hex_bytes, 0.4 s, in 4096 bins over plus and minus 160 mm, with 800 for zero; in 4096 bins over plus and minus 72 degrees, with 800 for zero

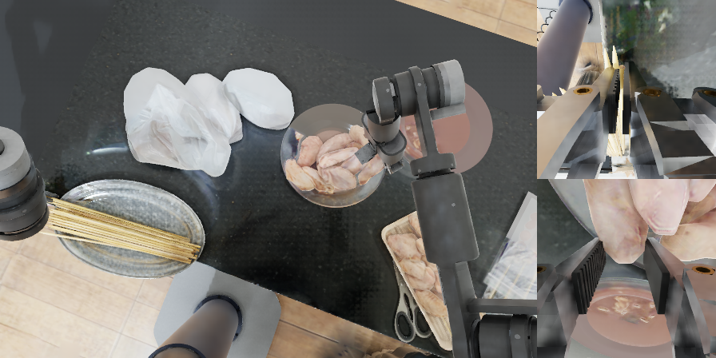R 248 788 187, 29 96 0, -48 15 87, 31. L -474 808 102, 51 85 -15, 29 0 96, 3. Camera 832, 0 99 17, 100 0 0

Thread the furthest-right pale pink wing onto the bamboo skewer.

7BB7D97278017FE80CBF4800800800800800800FFF
